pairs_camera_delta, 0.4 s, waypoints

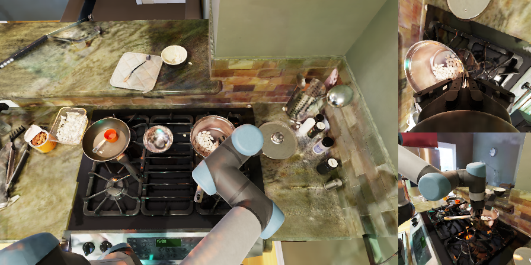R 91 89 795, -10 25 96, 39 90 -20, 7. Camera 915, 0 -46 -89

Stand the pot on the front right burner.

position x=-13 y=+65 z=-51 rotation rx=+0.4 ry=+11.2 rz=+21.5 grip=-7
